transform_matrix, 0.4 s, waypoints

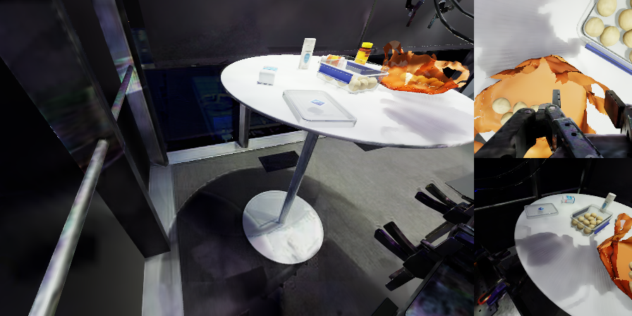R 592 -348 197, 0 2 -100, 95 31 0, 50. Camera 300 522 226, 63 -44 -64, -54 -84 4
matrix: -0.313 0.950 -0.004 0.592 0.949 0.313 0.024 -0.348 0.024 0.004 -1.000 0.197; gripper: 0.050

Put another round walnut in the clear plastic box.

matrix: -0.698 0.716 -0.001 0.509 0.716 0.698 -0.002 -0.445 -0.001 -0.002 -1.000 0.183
